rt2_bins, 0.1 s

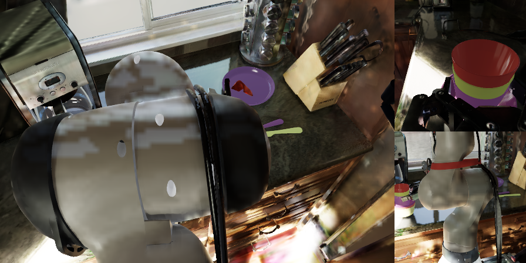R 442 129 290, 11 94 -33, 99 -12 -1, 88. Camera -6 -8 1007, 56 -20 -80, -33 -94 0

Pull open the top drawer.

0 126 118 131 128 128 128 0
